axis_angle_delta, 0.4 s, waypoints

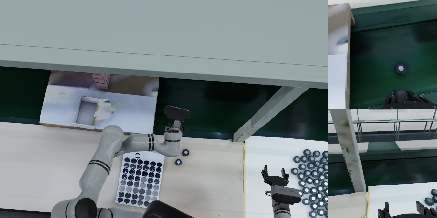R 421 -329 118, 79 21 -58, 26 -97 1, 64. L 454 103 42, 41 7 -91, 16 -99 0, 28. Camera 112 18 1459, 26 12 -96, 41 -91 0

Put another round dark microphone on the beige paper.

left position: -0.3 -0.7 1.7; rotation: 0.05 -0.46 0.89 0.4; gripper: 1.8
